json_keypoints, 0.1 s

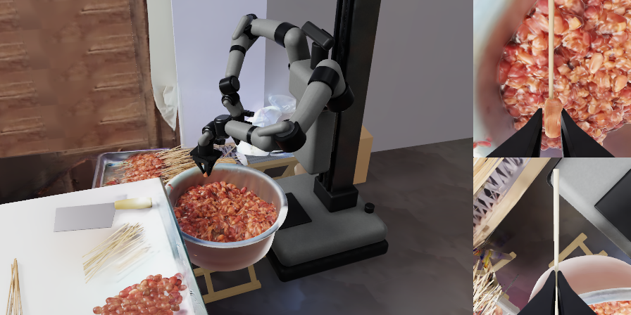R 227 -171 458, -1 1 -100, -66 75 1, 2. L 405 -13 459, 1 1 -100, -67 75 1, 16. Camera 825 1505 1601, -28 -78 -56, -94 33 0
{"right": {"points": [228.2, -171.4, 578.2, 234.3, -178.8, 458.1, 220.1, -162.7, 458.3]}, "left": {"points": [404.5, -14.2, 579.0, 393.2, 0.9, 459.1, 417.1, -26.0, 458.9]}}

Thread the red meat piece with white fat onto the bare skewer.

{"right": {"points": [228.2, -171.4, 578.2, 233.8, -178.3, 458.1, 220.6, -163.2, 458.3]}, "left": {"points": [400.5, -18.5, 577.9, 388.5, -4.7, 458.1, 410.6, -30.1, 457.7]}}
